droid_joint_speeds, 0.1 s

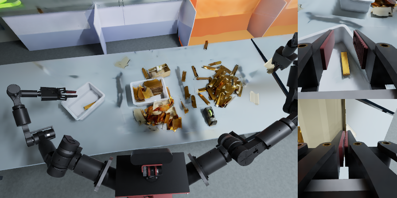R joints 49 7 2 -55 53 117 39, 499 -824 503, 22 -45 -87, -85 -52 6, 2. L joints 59 46 -124 -57 -88 103 70, 534 553 239, 28 -78 -56, -94 -34 0, 30. Camera -120 15 1313, 48 -2 -88, -5 -100 0

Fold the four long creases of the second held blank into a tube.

[-0.55, 0.81, 0.73, -0.01, -0.19, 0.10, 1.01, 0.99, 0.00, 0.00, 0.00, 0.00, 0.00, 0.00, 0.00, 0.66]
